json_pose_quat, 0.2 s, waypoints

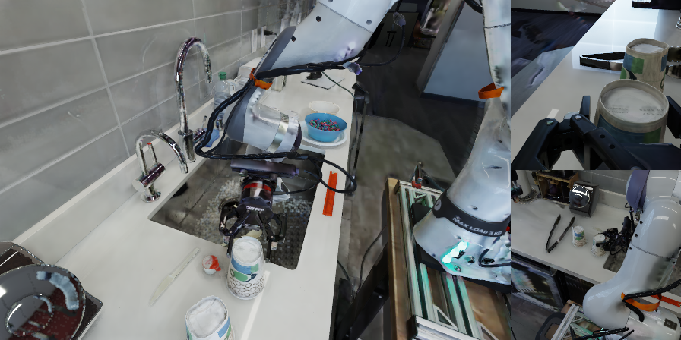R 416 292 268, -27 94 -23, 96 28 -1, 71. Camera 321 553 692, 27 -75 -61, -92 -38 6
{"arm": {"position": [0.416, 0.292, 0.268], "rotation": [0.499, -0.472, -0.624, -0.371], "gripper": 0.071}}

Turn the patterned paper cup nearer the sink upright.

{"arm": {"position": [0.422, 0.301, 0.257], "rotation": [0.486, -0.484, -0.621, -0.379]}}
